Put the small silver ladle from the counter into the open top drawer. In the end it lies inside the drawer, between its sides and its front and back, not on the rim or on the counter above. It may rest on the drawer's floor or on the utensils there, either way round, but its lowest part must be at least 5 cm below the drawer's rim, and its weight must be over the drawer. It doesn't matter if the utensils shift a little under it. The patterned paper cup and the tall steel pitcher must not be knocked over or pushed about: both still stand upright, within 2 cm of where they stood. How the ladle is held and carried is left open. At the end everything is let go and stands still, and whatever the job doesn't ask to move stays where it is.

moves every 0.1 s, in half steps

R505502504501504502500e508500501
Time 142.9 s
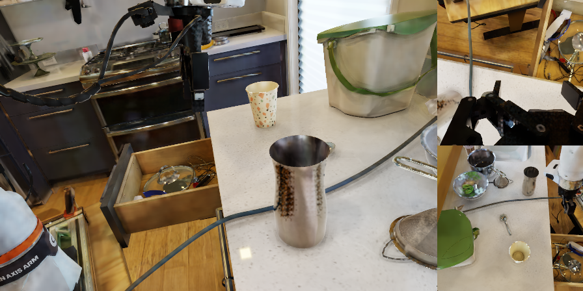C530 R480549375482598489473506596088e385453336

R519510516505514504500e528500504
R541522532509530506500e560500510
R571538551514550509500e596502521
R604556565513570510500e630508540
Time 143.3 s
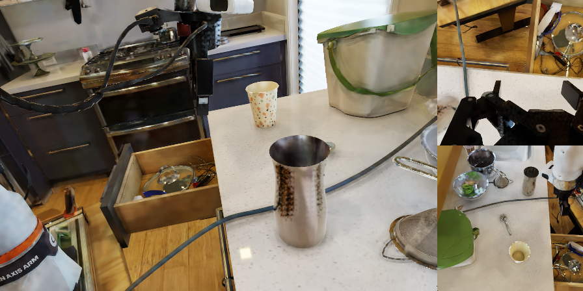C530 R484552378479598497487501599088e391454337

R630574567508584511500e652520563
R656590561500596510500e663534590
R672598553492602506500e660550613
R684596542484604499500e646564631
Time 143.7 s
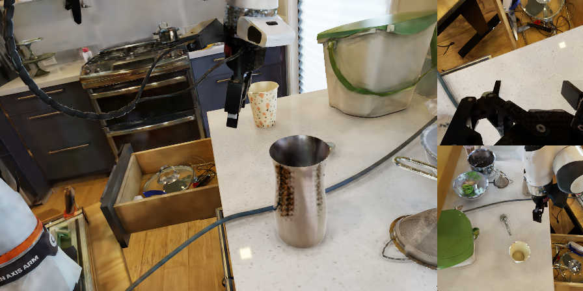C530 R502564385476597510533499594088e410457347

R692582533476602491500e623574647
R693560527471596482500e597582655
R682534526471584474500e570584650
R660512527473570470500e545580634
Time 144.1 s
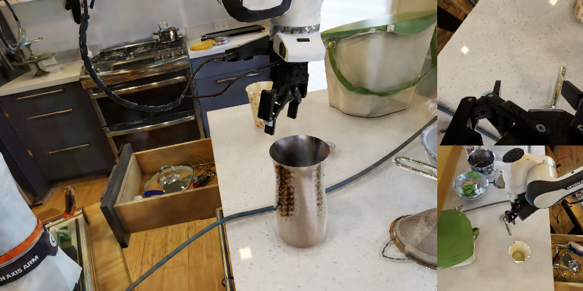C530 R526574389488599507572504569088e423466364

R632496526477554472500e529568611
R597488522483536478500e516552581
R564488515489522486500e511536552
R539492506496512491500
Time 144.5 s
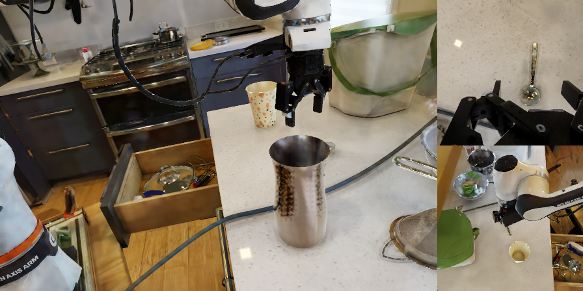C530 R538574392498600500583502556088e426473376

R524492502498508494500
R517494500500506497500
R514492502500506497500
R512494506
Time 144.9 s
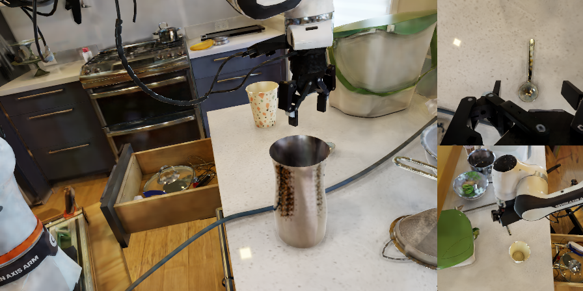C530 R540573391499600500584501554088e426474377

R509496506
R505498504
hold
hold
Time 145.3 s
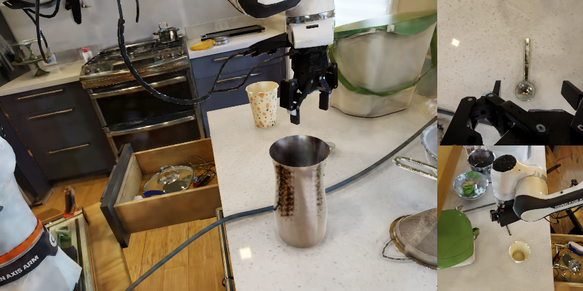C530 R541573392500600499585500553088e426474377

hold
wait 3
R502518499
R506536498
R506552498
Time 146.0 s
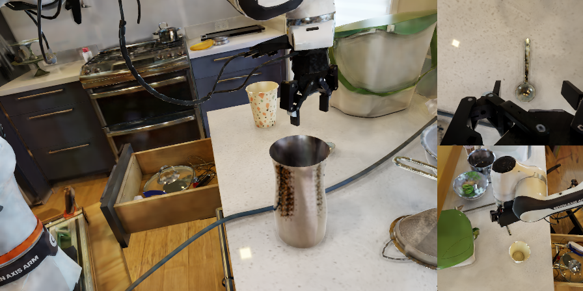C530 R541575392500600499586501552088e427475378

R509560496
R512558496
R510544497503498498500
R509536498
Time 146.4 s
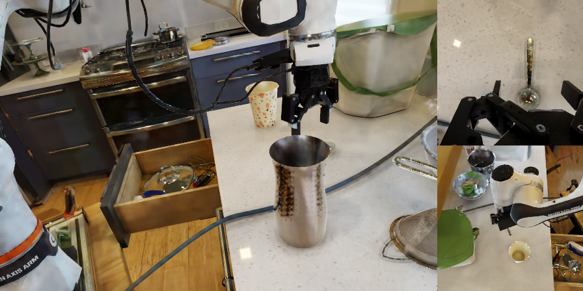C530 R542582392499600498586502551088e429478381

R506530498
R504528499503496498500
R503528498503496498500
R502528499503496498500
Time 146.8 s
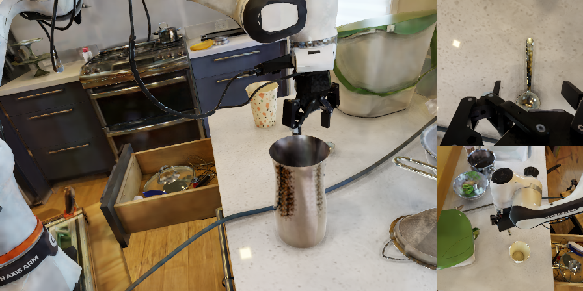C530 R542584392499600498587502550088e430480382

R502528499504496499500
R500526497504496499460
R502524496504494499460
R503518498503494498460
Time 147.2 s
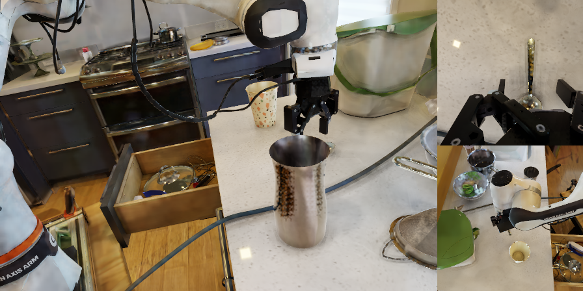C530 R542587391499600498587502550072e430481382

R502514499505494496460
R502510499505496496460
R500508500506496498460
R499508498504496499460
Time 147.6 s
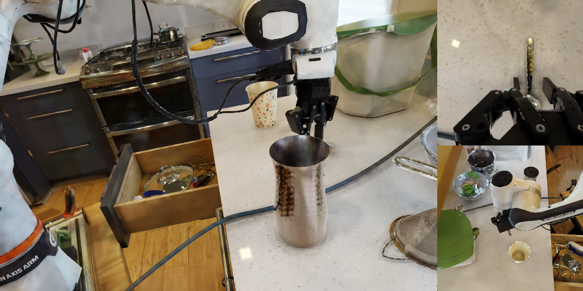C530 R543588392499600498586502550035e430481383

R499508498504496499460
R499506498504496499469
R497502500504498499478
R494498502503498500487
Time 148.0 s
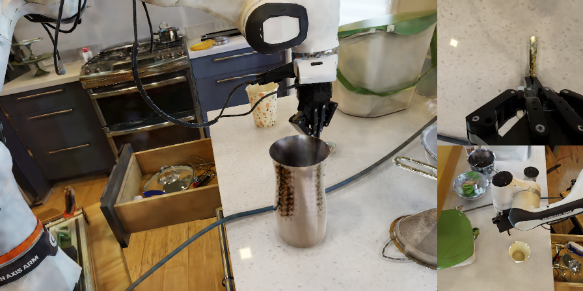C530 R543589391500600499586501552007e431481382

R492496503503500500492
R492496503503500500493
R496496501500500500493
R497496500
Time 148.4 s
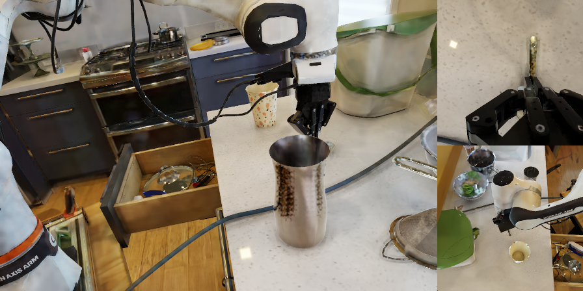C530 R542589391500600500586500552007e431480381

hold
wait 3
R500486497
R500470497
R483442500498498501493
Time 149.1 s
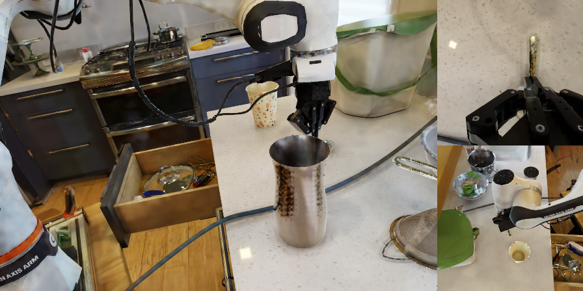C530 R543587392500600501585499552007e430479380

R465420504498496501493
R433426508500494503493
R406444511500496507493
R386464511500496507493
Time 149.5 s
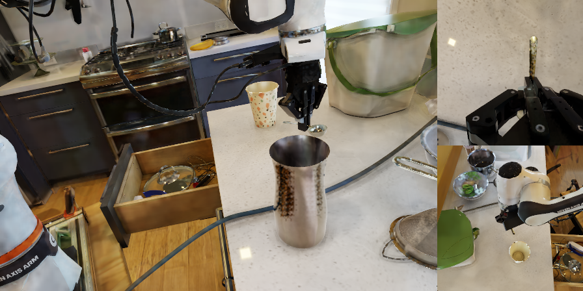C530 R537578394501600501583498556007e424472377

R408480504500498507493
R410490503501498504493
R412496503502498503493
R405500504501496502493
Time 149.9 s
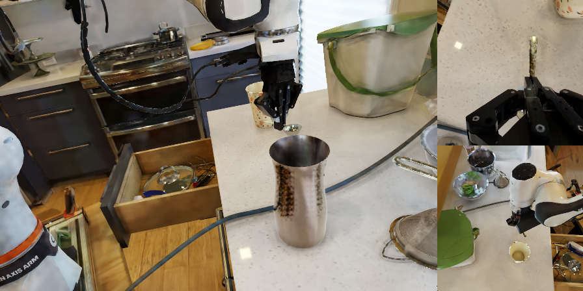C530 R523577396498600502581501559007e416466371

R424498505
R420496507503496500493
R418496507504496502493
R410498507504496502493
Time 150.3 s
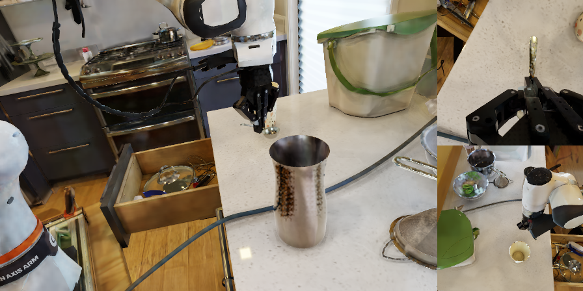C530 R511578398497600502578501563007e410460363

R428496507
R426496508506498501493
R423498508506496501493
R414500509507494502493
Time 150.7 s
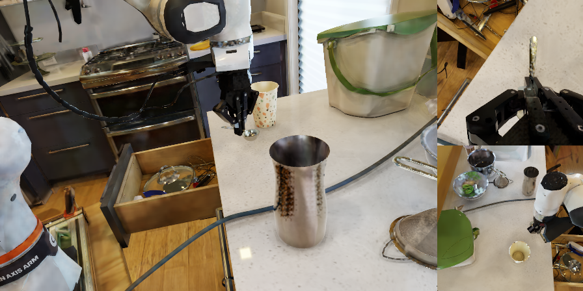C530 R499578400496600502574502567007e408457351

R430498507507498502493
R428498511507498502493
R426498511507498502493
R417502513504496502493
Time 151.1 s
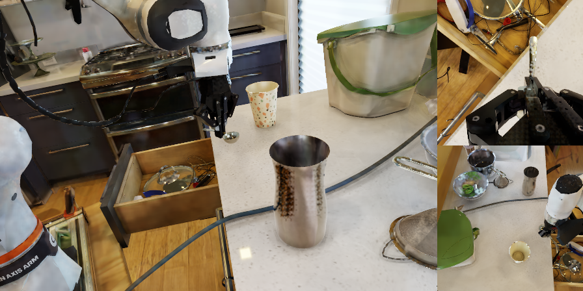C530 R487579402494600504571501571007e407455338

R436502508
R436504505503498500493
R437506502503498500493
R427510503503498500493
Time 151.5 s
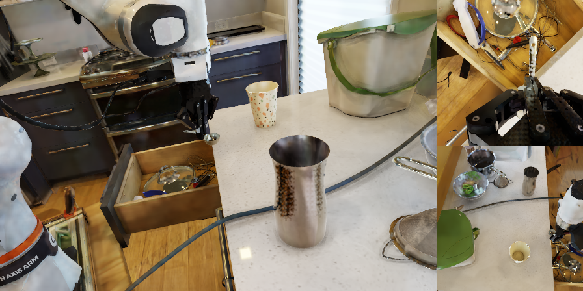C530 R475580406492599506566501575007e406456329

R444508499
R443514498501502502493
R440522497501500502493
R432530499500500500493
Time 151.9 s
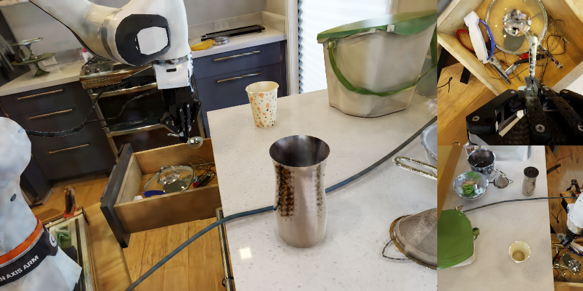C530 R463582408490599508563500578007e404456324

R449526496
R455538494500502500493
R461552494500502500493
R458566494498502501493
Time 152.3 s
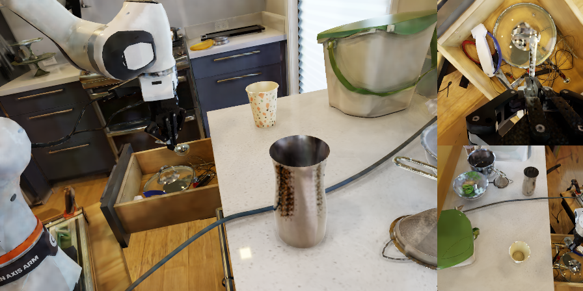C530 R454588409490599510561499580007e404456323

R469554496
R484568495496502501493
R501582494496504501493
R511600492
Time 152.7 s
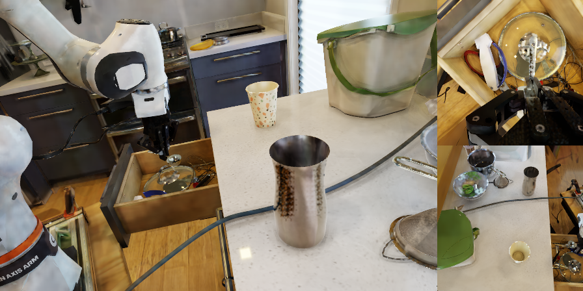C530 R447596410488599512559498581007e405456328

R520584487493504500493
R530584483490504497493
R535576484491504494493
R536574485491504494493
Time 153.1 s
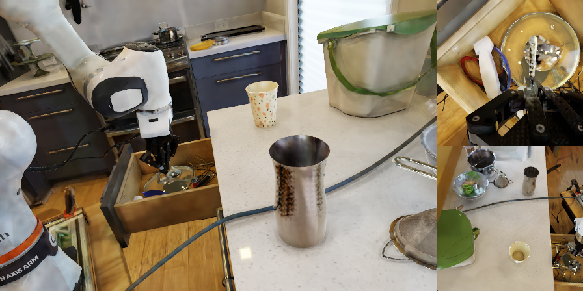C530 R444607410484598513559499581007e406455342

R541562484490504490493
R545552486489502488493
R547542490489502488493
R542534496491502492493
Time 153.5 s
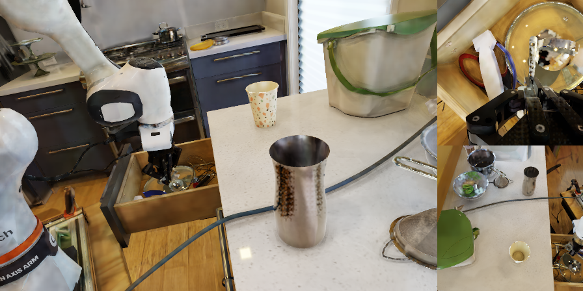C530 R444614407486598511559500581007e401457357

R539530498492502493493
R539528498495502494493
R537522500495504494493
R536520498496504495493
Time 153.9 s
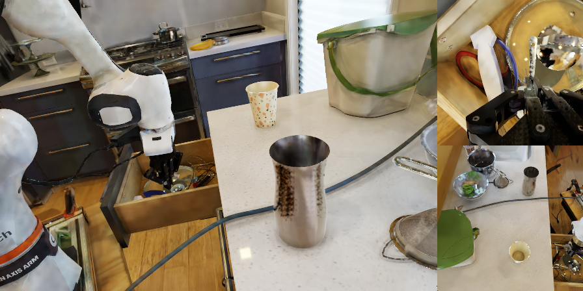C530 R444618407487599510559500581007e399459365

R533520500496504495493
R532520503498504497493
R532516503498504497493
R534512505498504497493
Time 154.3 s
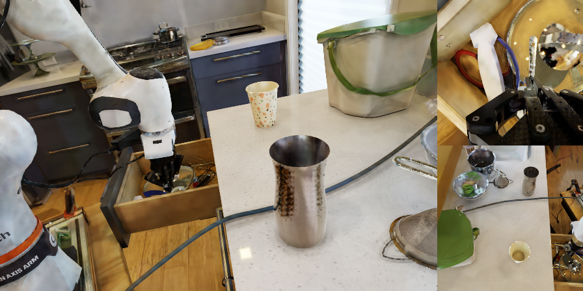C530 R445619406487599509559500581007e398460368

R534508505498504497493
R532506506498504497493
R530504507
R529504506
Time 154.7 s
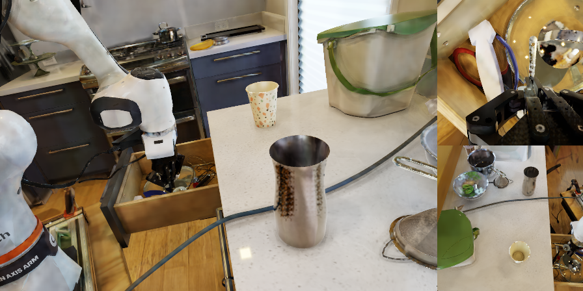C530 R446620406488599509559500581007e398460369

R526504505
R517506502
R506504501
hold
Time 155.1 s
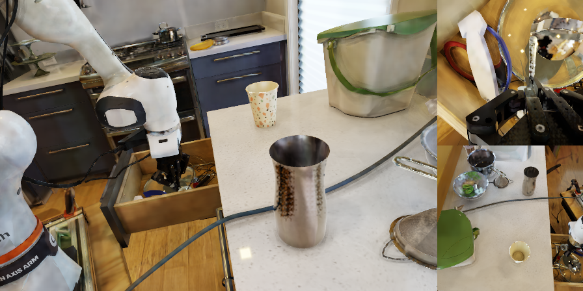C530 R449620407490599508560500580007e398461372

R494500502
R494498502
R494498502
R496498501
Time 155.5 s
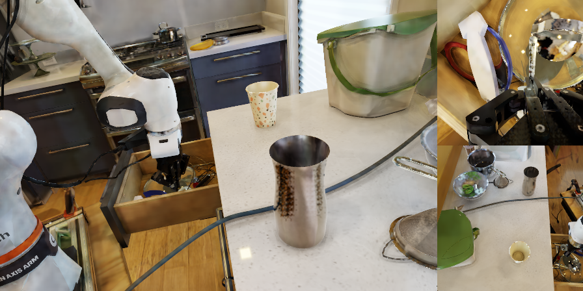C530 R449621407489599508560500580007e398462373

R497498502
R498498501
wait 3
R498498501501500502518
R498498501501500502518
R498498501501500502517
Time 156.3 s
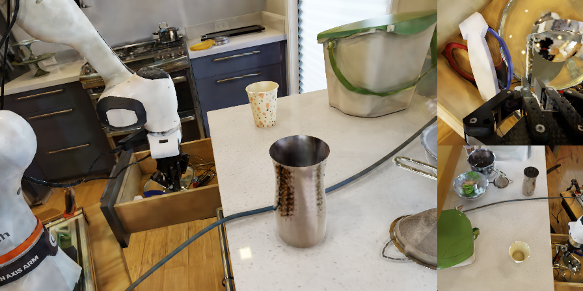C530 R449621407489599508560500580020e398462373

R498496501500500500509
hold
hold
hold
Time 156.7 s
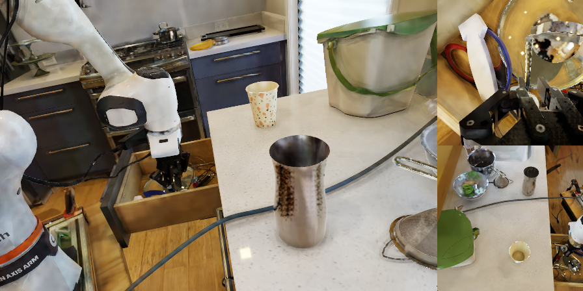C530 R449620407489599509560500580025e398461372

hold
hold
R499500496
R499500496
hold
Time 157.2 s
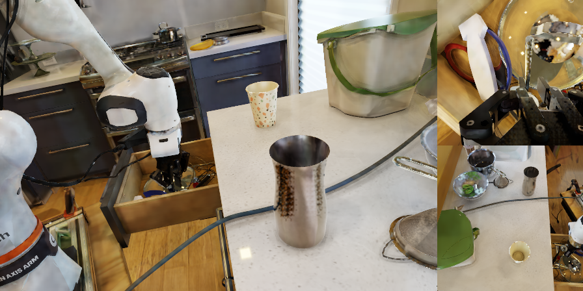C530 R449620407489599508560500580025e398461371

R500480497
R500458497
R494416499503502500540
R486380505507502502540
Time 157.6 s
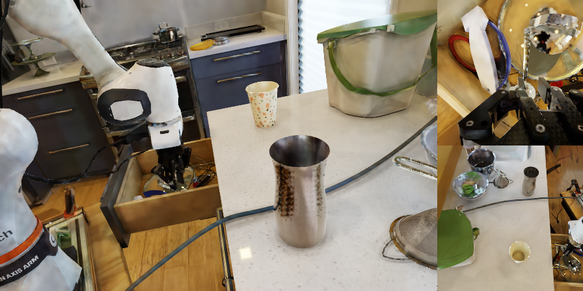C530 R451615406491600503559503581031e399459363

R479358508511504504540e563472198
R477336510514504505540e538488188
R486354508515506504540e520498237
R498366507516506501535e498508284
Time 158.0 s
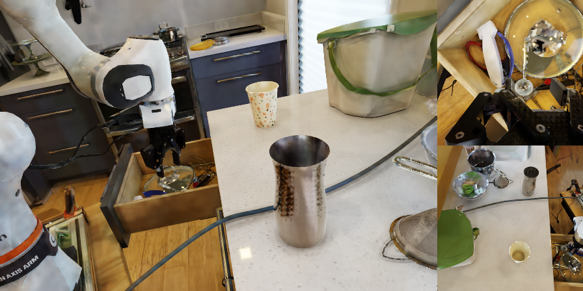C530 R449601406489599503558504581066e406455337

R498392504513506500526
R491436502508504501518
R488470501503502500509
R489492498
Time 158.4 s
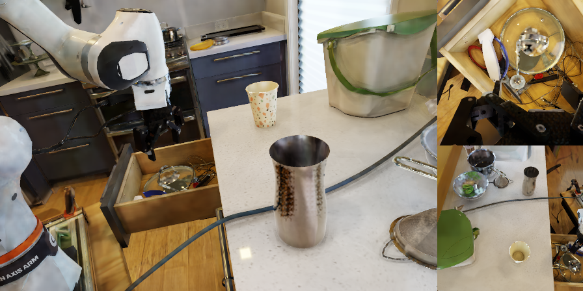C530 R449590407489599510560499580088e405457319

R492502496
R495502496
R499502496
R502502496
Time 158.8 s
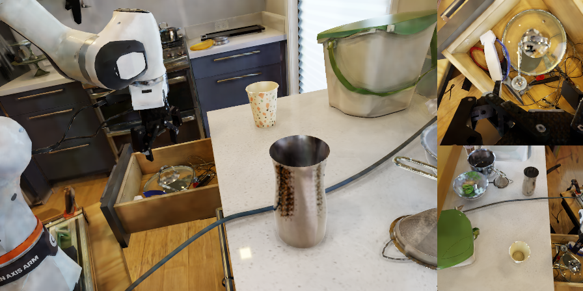C530 R448590407489599509560499580088e404457318

R503502498
R504502499
hold
hold
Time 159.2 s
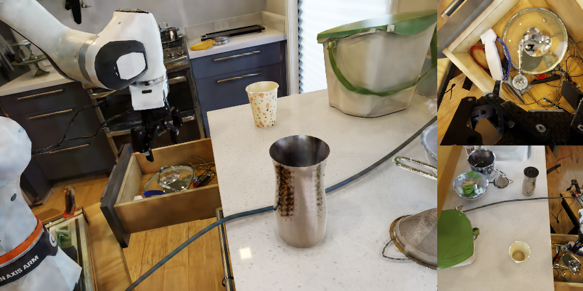C530 R448590406489599509560500580088e404457319

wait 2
R502498503
R502498503
R502498503
R502498503
R501498504
hold
